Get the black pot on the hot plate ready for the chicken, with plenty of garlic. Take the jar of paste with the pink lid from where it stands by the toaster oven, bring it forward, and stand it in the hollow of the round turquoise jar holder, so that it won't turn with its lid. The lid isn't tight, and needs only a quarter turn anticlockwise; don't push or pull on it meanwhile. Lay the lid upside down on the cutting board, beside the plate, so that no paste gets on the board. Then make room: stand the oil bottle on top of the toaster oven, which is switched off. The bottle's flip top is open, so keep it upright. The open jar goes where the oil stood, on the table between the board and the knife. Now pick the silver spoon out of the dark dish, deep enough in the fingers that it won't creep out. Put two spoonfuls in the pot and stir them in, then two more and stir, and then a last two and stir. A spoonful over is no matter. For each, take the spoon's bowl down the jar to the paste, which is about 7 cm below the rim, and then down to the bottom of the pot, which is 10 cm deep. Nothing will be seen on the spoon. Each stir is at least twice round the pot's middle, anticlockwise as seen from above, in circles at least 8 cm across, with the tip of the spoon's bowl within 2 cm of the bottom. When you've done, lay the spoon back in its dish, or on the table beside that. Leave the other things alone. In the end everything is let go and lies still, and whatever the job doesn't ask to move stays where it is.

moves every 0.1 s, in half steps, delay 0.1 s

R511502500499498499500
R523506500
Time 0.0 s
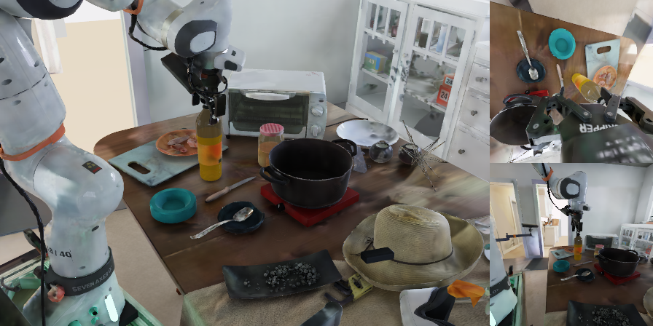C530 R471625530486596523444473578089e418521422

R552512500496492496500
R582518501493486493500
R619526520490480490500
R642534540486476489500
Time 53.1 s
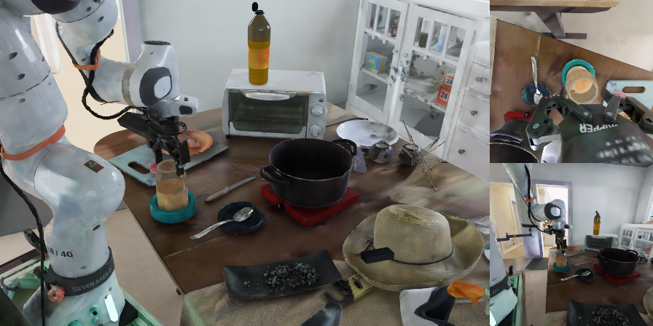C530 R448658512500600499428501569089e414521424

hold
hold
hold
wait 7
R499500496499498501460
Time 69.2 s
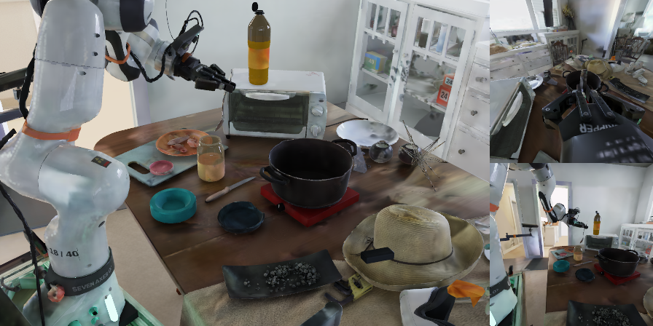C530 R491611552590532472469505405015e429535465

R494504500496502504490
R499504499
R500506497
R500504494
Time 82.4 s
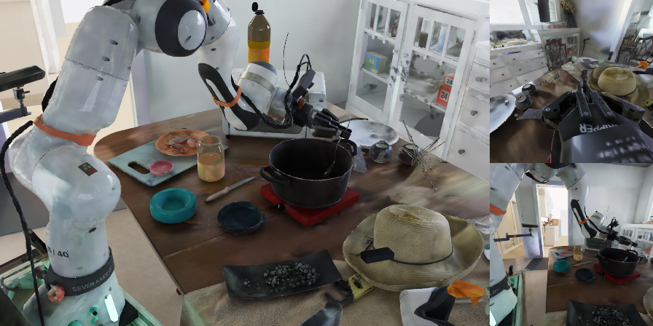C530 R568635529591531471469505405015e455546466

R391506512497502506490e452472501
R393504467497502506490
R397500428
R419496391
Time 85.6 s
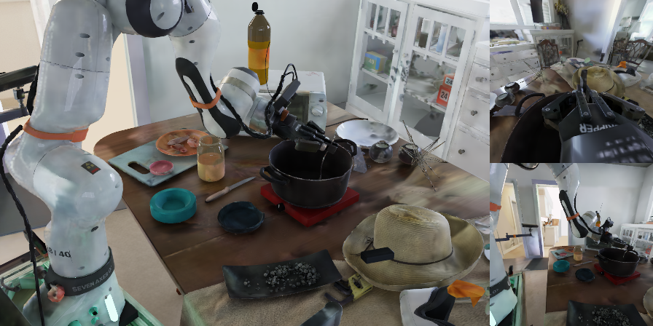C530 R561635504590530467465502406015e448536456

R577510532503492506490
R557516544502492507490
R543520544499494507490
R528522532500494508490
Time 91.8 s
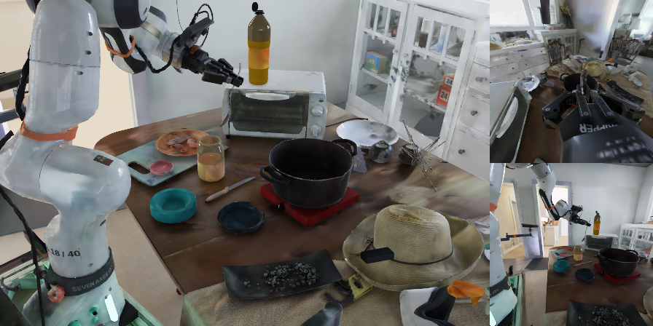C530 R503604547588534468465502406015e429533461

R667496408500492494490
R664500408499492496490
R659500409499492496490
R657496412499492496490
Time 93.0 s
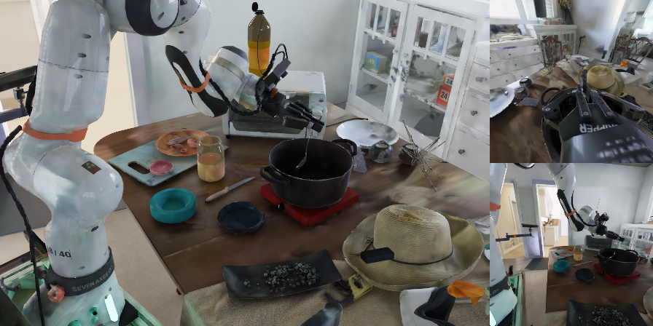C530 R551632521588535468466500406015e445535458

R506540514504496493490
R507518515504496493490
R509494514504496493490
R509476514504496493490
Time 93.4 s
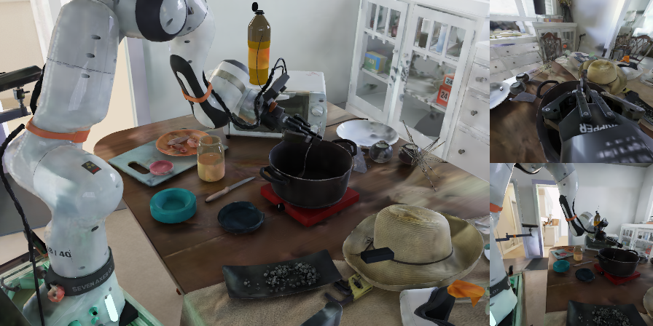C530 R551637521588535468466500406015e447538460

R507446513504496493490
R504418510504496493490
R500376506503496494490
R497344500501496496490
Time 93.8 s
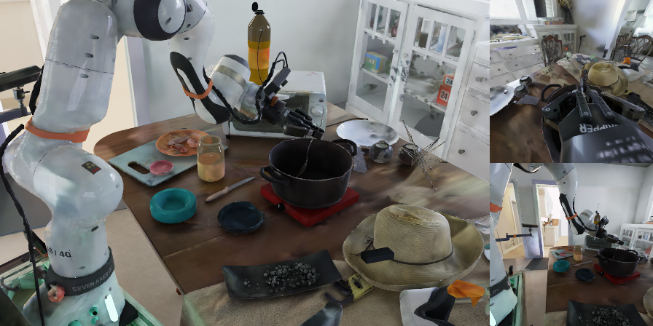C530 R552627523589533470467502406015e444535457

R463338512
R431346523
R385394545
R353440558
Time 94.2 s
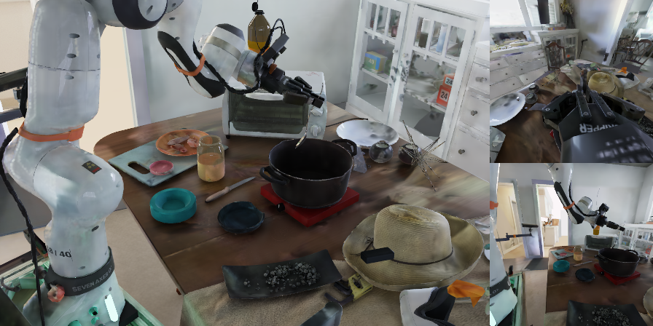C530 R546607527590534471468504405015e438530452

R336478567
R332496568
R339500567
R346498571500504494490
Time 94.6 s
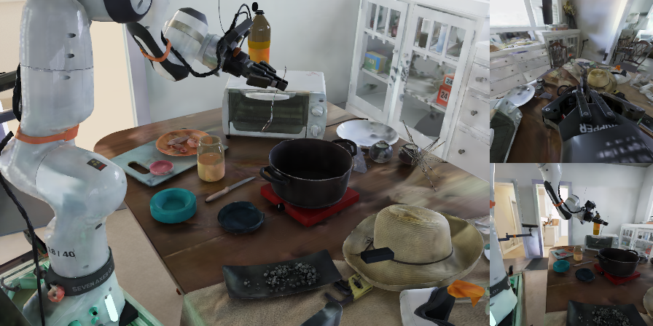C530 R520604538590535472470501405015e431529453

R353508572501506496490
R356518575503506494490
R375558566503506494490
R394590559503508494490
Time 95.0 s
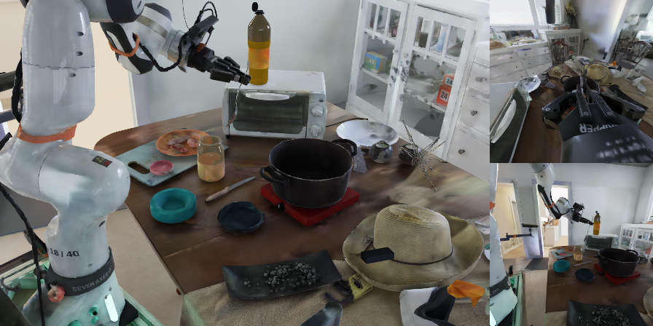C530 R495607550590535473471501404015e428532461

R424618541503508494490
R450632529501508493490e493564591
R468620519503508491490e493560579
R476602513503508491490
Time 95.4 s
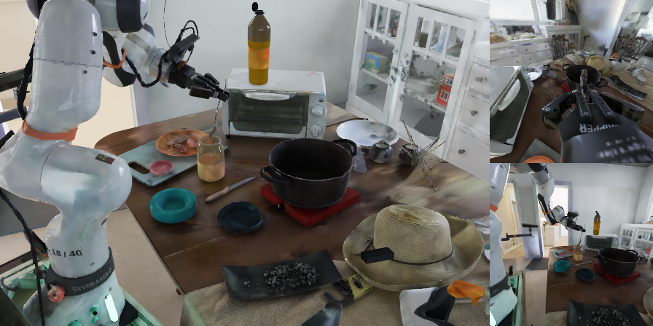C530 R485626554589535472471500404015e427539470

R482572507505506491490
R486548503505506491490
R490526499505506491490
R493510499505504491490
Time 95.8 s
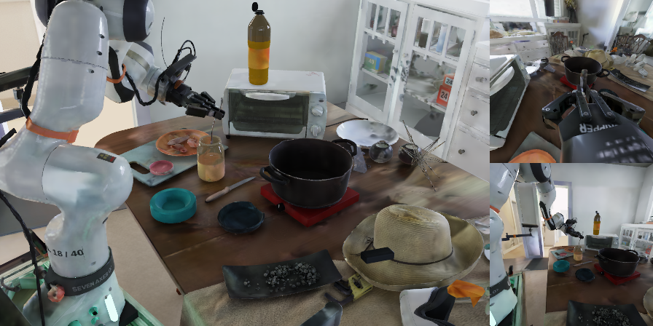C530 R483635554589535472470500405015e427543475

R497502500504504493490
R499496499504504493490
R500496500504504493490
R500496500503504491490
R500496500503504491490
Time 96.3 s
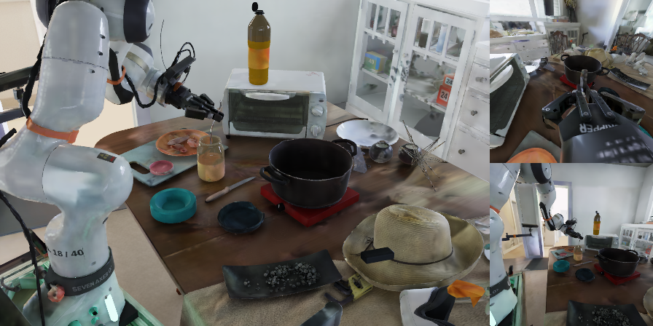C530 R483635554589535471469500405015e427543476

R499498499503504491490
R499500499503502494490
hold
hold
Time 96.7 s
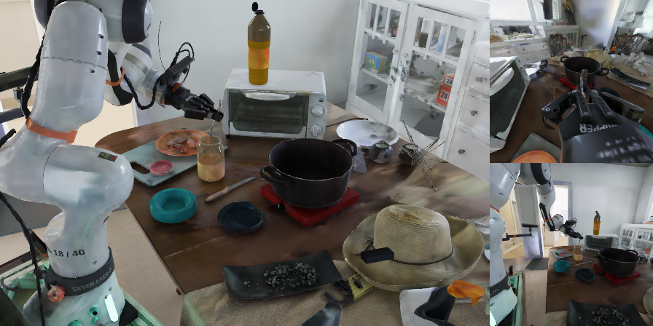C530 R482635554590533471468503405015e426544476

R503496500
R503496500
hold
hold
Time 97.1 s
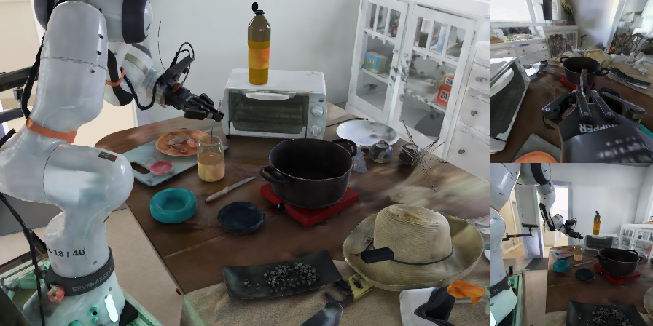C530 R483635554590532470468503405015e426543476

hold
R503492497
R504486496
R510466493
R515446490
R525410488
R534382485
R552360475
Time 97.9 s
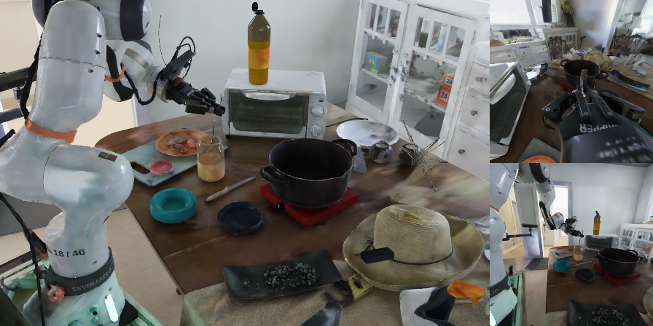C530 R485626554590532470467504406015e426541473

R566350466
R599374446
R626406430
R648452418497494503490
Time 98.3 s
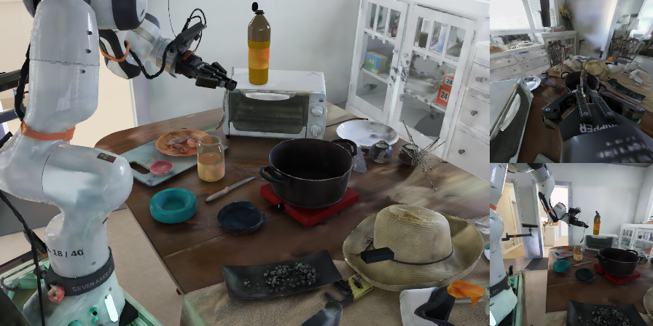C530 R497606549589532467464505407015e427534464

R661484413497490503490
R664502410496490501490
R660506412496488501490
R657506415497488503490
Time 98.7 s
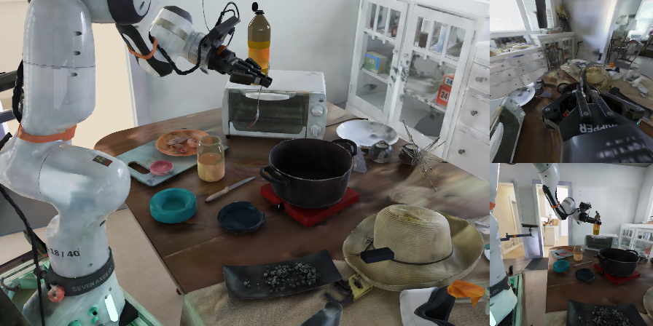C530 R523604537589532466463504407015e432531456

R653504419497488503490
R639530425497488503490
R623558433497488503490
R577606457497488503490
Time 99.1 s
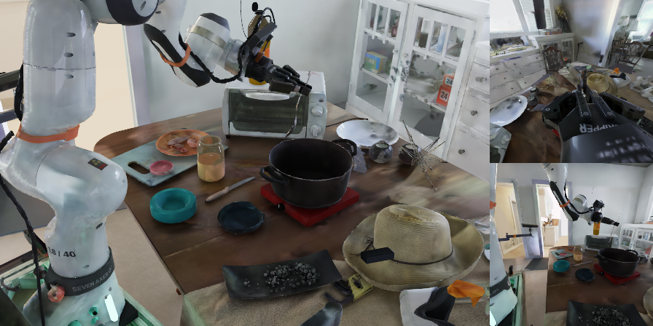C530 R547606524589531467464504407015e437531454

R538644481499490504490
R509656503500492503490
R497650511500492503490
R499616513501492501490
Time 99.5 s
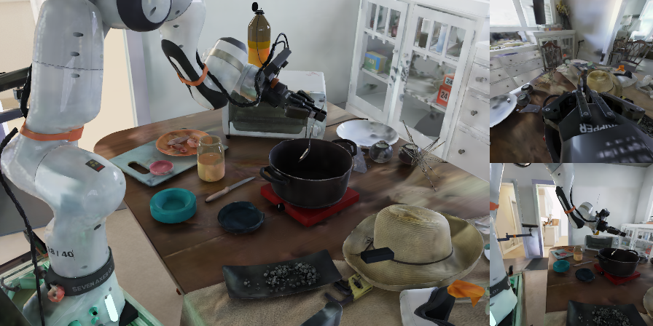C530 R552627520589532467465502407015e443535458

R499584513501492501490
R500548514503492503490
R502526516504492501490
R495512511504492501490
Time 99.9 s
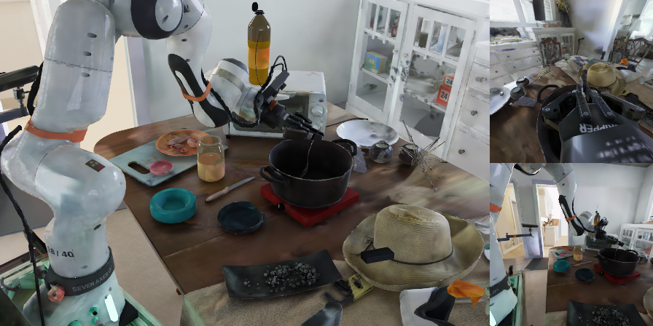C530 R551635520589531467465501406015e445538462

R486508506504492501490
R476510482503492503490
R467510460503492503490
R484508430503492503490
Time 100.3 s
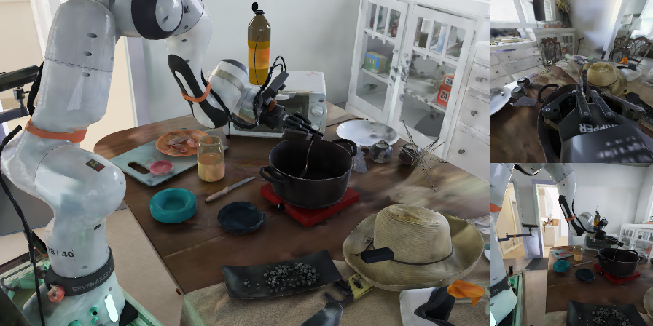C530 R550636519589531467465502406015e445537461

R504500407503492503490
R541498406503492503490
R566498414503492506490
R585502449504492507490
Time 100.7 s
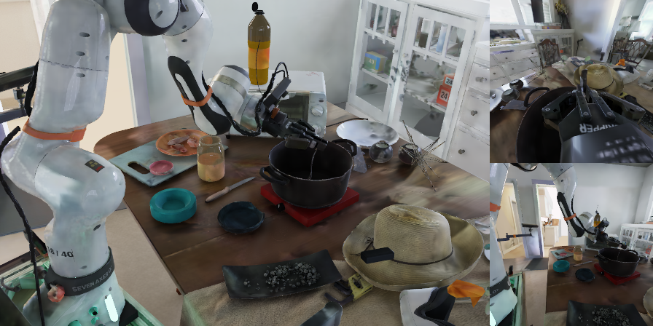C530 R556635507590530467465502406015e445535458

R593504481504492507490
R590506528503492506490
R589510566500492506490
R568518599499492504490
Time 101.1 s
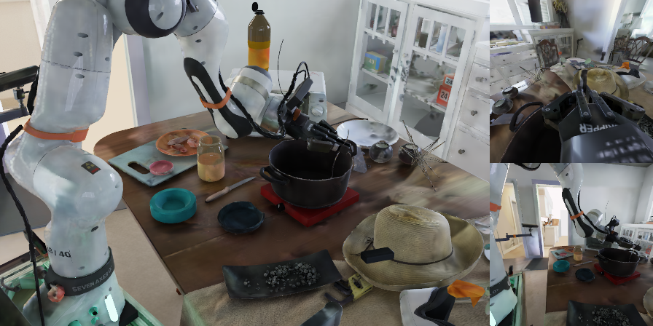C530 R568633505590530468465504406015e449537457

R550524618499492507490
R514530624499494507490
R485526625499496507490
R448520606497498506490
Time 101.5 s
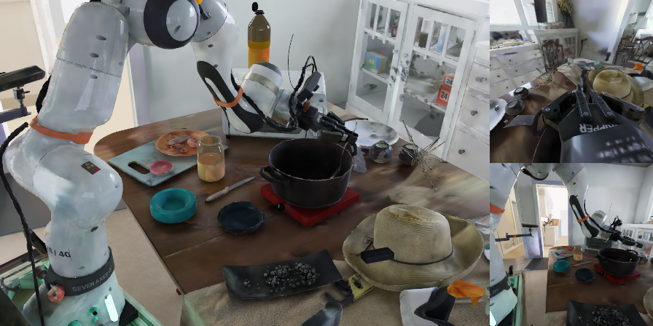C530 R572634523590531471468505405015e453543464

R424514585
R403512549
R393508516
R396508470
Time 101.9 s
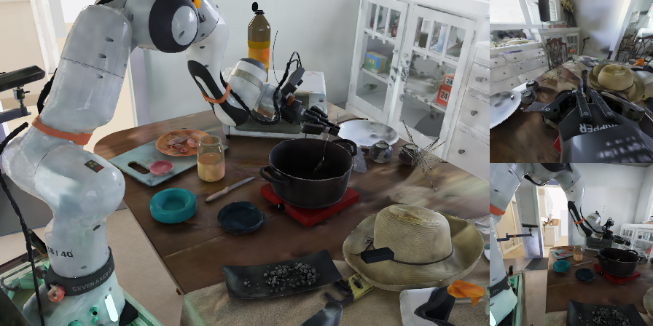C530 R561636533590531470468504405015e450545468

R398504433
R417498396
R434492375
R466488368
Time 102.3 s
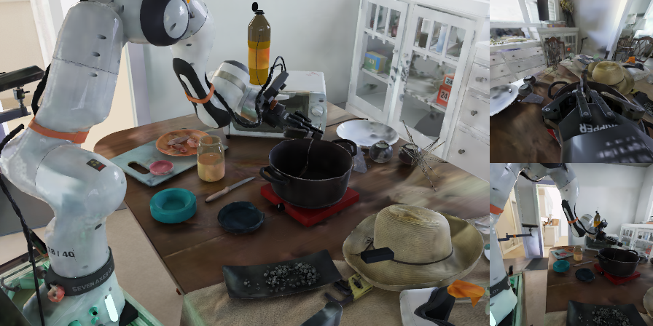C530 R550637523590531468466502406015e446540464

R497488367
R536492385503494503490
R562500404504492504490
R581504442504492507490
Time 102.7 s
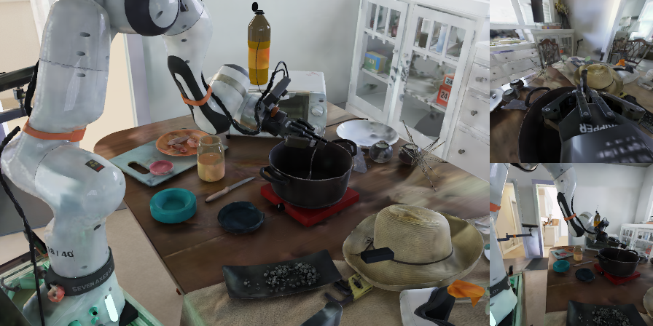C530 R555635508590530467465502406015e445535458

R590506476504492507490
R588508521503492506490
R589510560501492504490
R573516595499492504490
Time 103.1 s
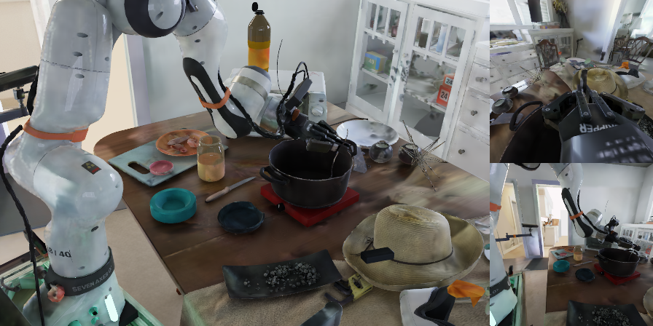C530 R568633505590531468465504406015e449537457

R557524616497492506490
R521528623499494507490
R491526625499496507490
R454522608499496507490
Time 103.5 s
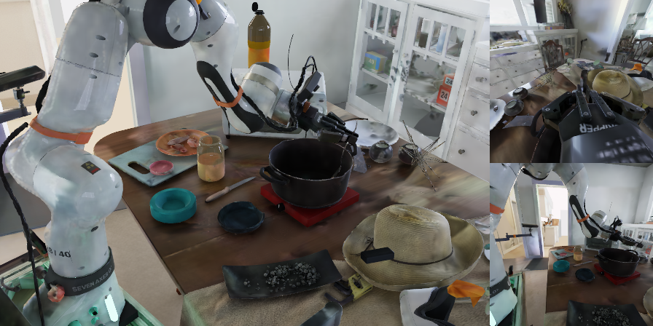C530 R573634520590531470467504406015e453543464

R427516591
R406512554e464496521
R394508520e455478504
R395506477
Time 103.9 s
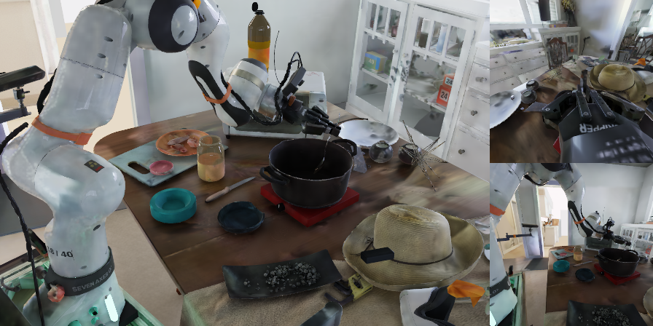C530 R560636533590532471468504405015e449544468

R397502437
R417498398
R432492374
R466490362
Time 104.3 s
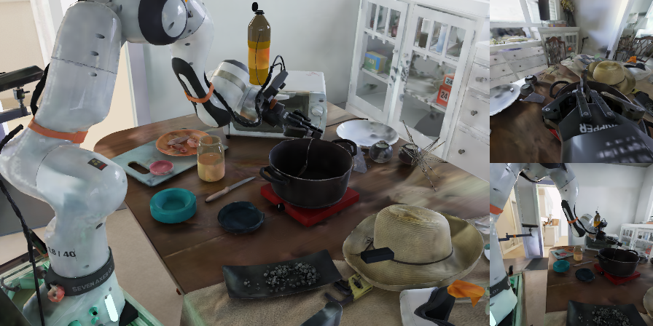C530 R551637526590532469467502406015e445541466

R492488364
R527494382503494503490
R553500401503494506490
R577504438503492506490
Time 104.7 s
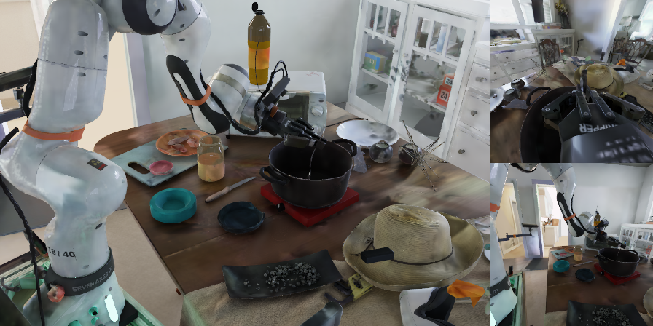C530 R556635507590530467465502406015e445535458

R590506470503492506490
R584508508503492506490
R579510537503492506490
R562516548500492506490
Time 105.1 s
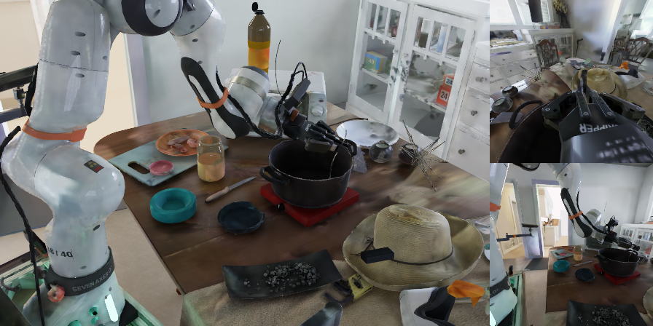C530 R568633504590530468465504406015e448536457

R548520549500492506490
R530524535499494507490
R517522522499494507490
R510520513499496507490
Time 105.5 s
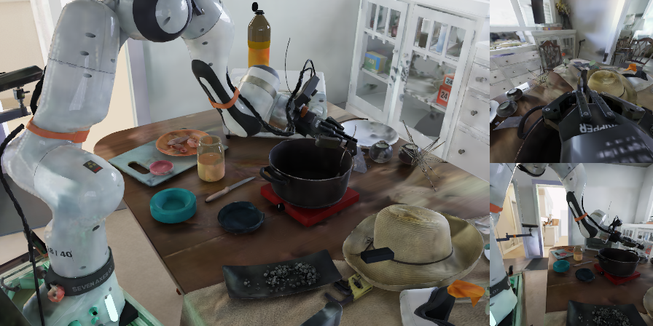C530 R572634509590529469466504406015e450539460

R506518506500496508490
R504516504500496508490
R503516503500496508490
R501514501499496507490
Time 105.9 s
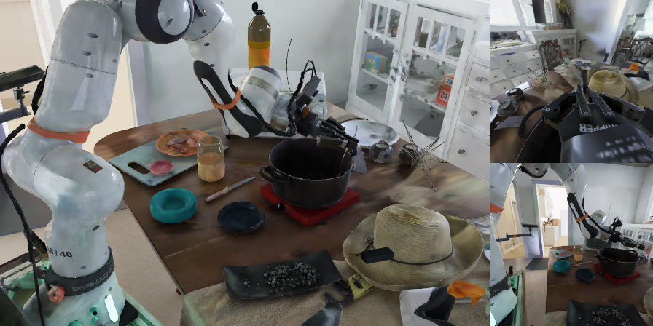C530 R573635509590531470467503406015e451540460

R500510503
R499506504
R497504503
R497502503
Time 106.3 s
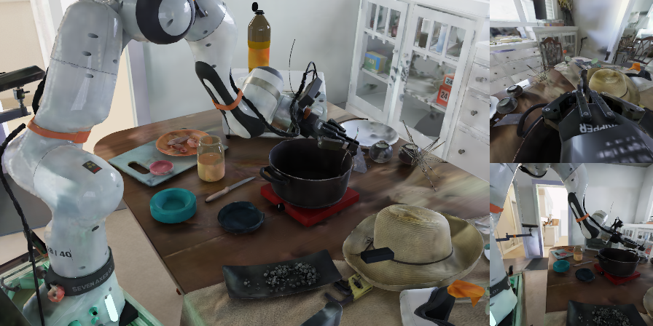C530 R573636510590532471468502405015e452540460

hold
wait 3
R500486500
R500474500
R499440499
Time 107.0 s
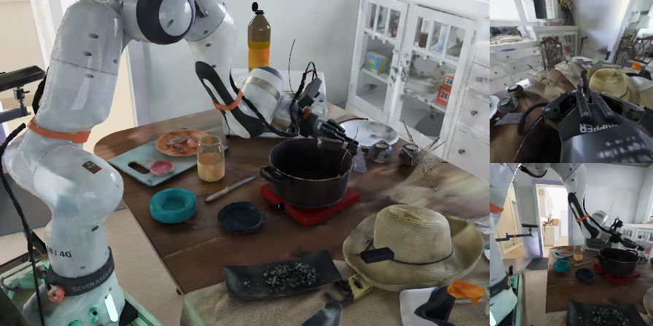C530 R573636510590533471468502405015e451539460

R497408497
R490362496
R484330496
R441338512
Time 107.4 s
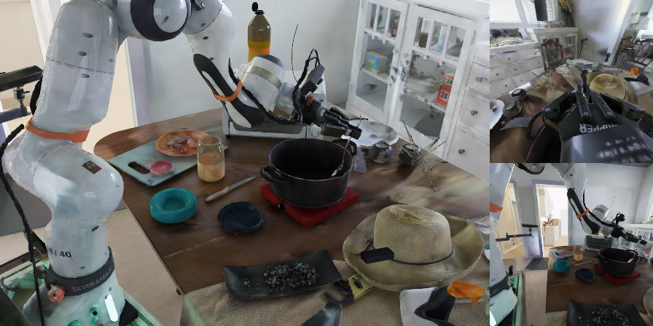C530 R574622512590533471468502405015e448536456

R399360530
R352412550
R322458562
R309488563
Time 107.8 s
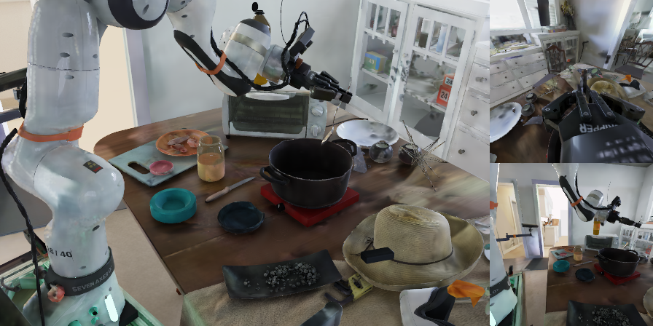C530 R560604521590534472469504405015e440530451

R312498560
R320496557
R326492554500506494490
R328488554503506494490
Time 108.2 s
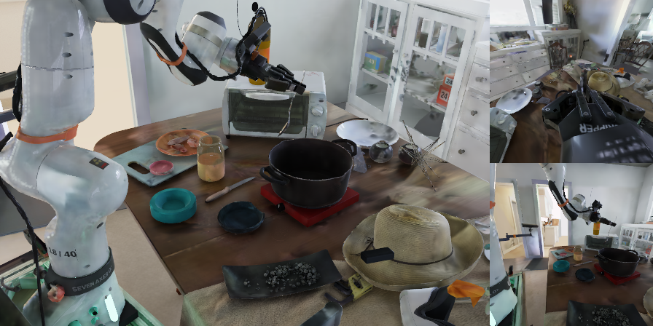C530 R532605535590535472470501405015e433529453

R331488560503506494490
R334490565503506494490
R340494571501506493490
R356532566501506493490
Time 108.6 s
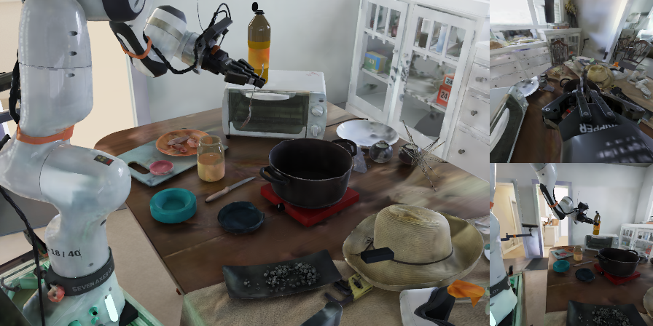C530 R506604546590536473471501404015e428530457

R372568561501508493490
R407606541501508493490
R435626527501510490490
R459620514501510490490
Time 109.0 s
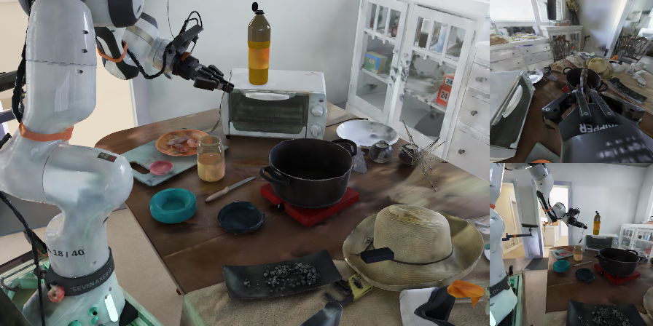C530 R488618554589536474472501404015e425536466

R470606508501510490490
R475572501503508489490
R476546496504506490490
R481518493504506490490
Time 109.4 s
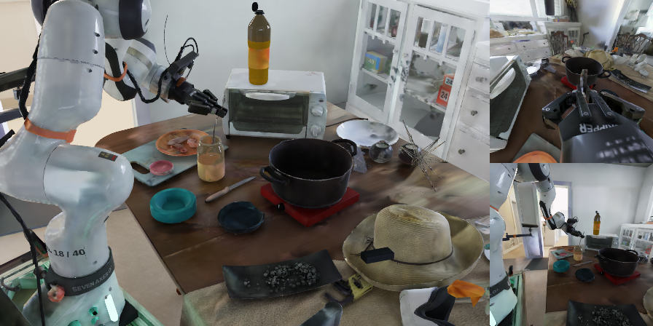C530 R484636555589536472470500405015e426542475

R486500492504504490490
R491482489504504490490
R494476489504504490490
R500454486503504491490
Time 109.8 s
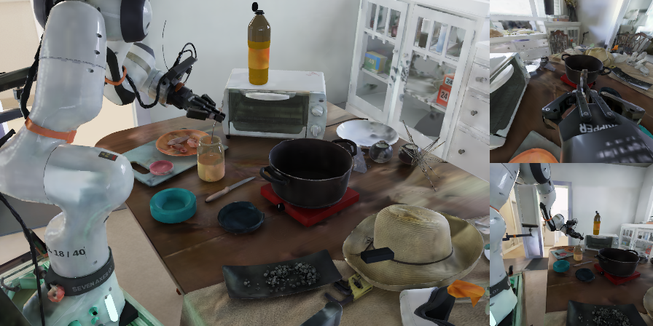C530 R484636555589536472470500405015e426543476

R505434483503504491490
R517396477503504491490
R526368473500504492490
R549344464501502493490
